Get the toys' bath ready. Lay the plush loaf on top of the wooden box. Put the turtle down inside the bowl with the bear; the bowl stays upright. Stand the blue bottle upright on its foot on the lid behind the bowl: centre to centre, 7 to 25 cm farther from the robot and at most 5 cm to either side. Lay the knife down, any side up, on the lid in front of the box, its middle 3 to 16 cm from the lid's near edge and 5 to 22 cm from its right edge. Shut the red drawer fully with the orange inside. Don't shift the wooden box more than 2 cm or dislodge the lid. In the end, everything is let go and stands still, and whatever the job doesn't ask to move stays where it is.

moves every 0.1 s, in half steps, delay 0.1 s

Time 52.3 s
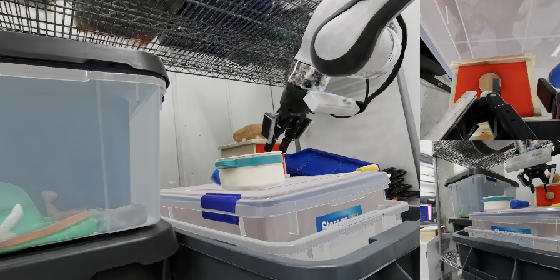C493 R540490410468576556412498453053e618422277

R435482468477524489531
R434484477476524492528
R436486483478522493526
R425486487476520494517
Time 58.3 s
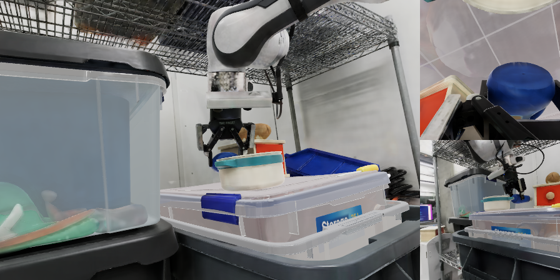C493 R509497406492593535401497487072e596439296

R514492480497498491490
R516494479497498491490
R514494480497498491490
R510492481497496492490
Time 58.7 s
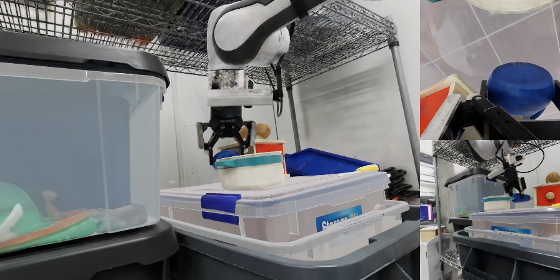C493 R510497406493593535401498487072e596439295

R507494485498496494490
R502498487
R500504489
R501506496
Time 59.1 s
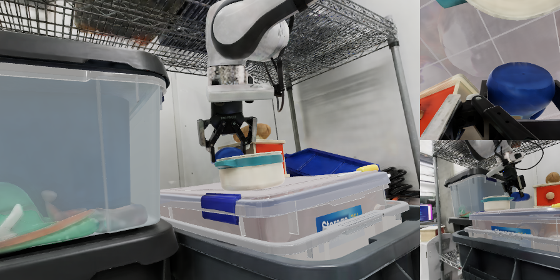C493 R511495404495594534401500485072e596438294

R502506499
R503504503
R504500505
R501498504
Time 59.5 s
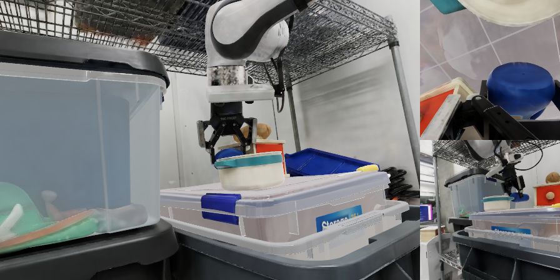C493 R511496403496594534401501485072e596437294

R499498503
R497498503
hold
hold
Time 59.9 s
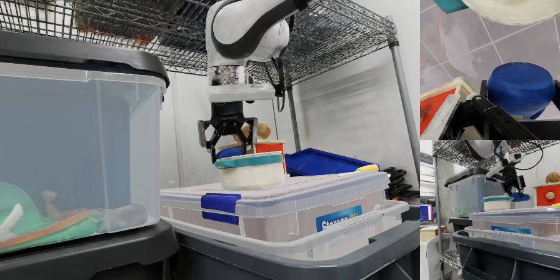C493 R512496404496594534401501485072e596437294

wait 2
R506480493503490501490
R514460486505480502490
R525456480508468504490
R533460473508458504490
R534476471510454503490
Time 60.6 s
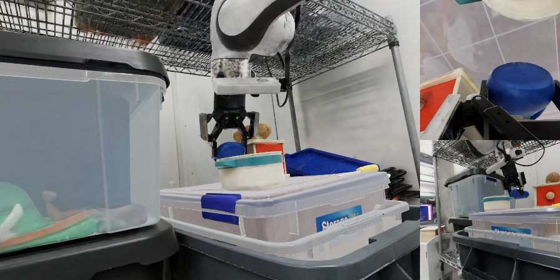C493 R513491403491593535403500475072e599435292

R534490471509450501490
R530498470509448501490
R527498469507448502490
R526496471508448504490
